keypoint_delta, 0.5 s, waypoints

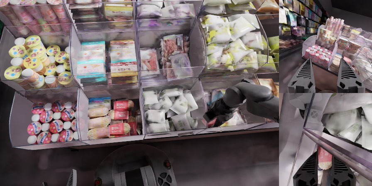R 412 870 225, 10 99 -5, -47 9 88, 60. L -283 717 -47, -23 36 90, 89 -30 35, 119. Base. Camera 948, 3 92 40, 100 -3 0

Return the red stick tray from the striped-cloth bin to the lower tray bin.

R500500500507499486493501513 B500500500
